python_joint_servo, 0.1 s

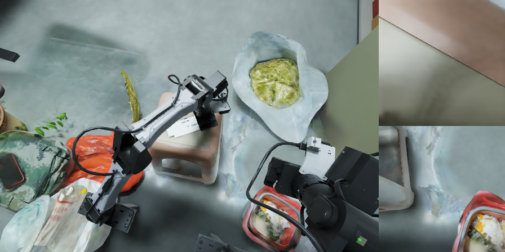R joints -14 77 100 -84 -6 -13, 277 -273 711, 48 0 -88, 1 -100 0, 94. L joints -28 139 136 -77 4 25, 446 -16 498, 11 -14 -98, -80 -60 0, 80. Camera 127 -57 1199, 36 12 -93, 32 -95 0
right.servo_j([-0.239, 1.350, 1.742, -1.470, -0.113, -0.225])
right.gripper.move(0.094)
left.servo_j([-0.482, 2.429, 2.382, -1.350, 0.076, 0.428])
left.gripper.move(0.080)

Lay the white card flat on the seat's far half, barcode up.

left.servo_j([-0.481, 2.420, 2.353, -1.332, 0.076, 0.429])
left.gripper.move(0.074)
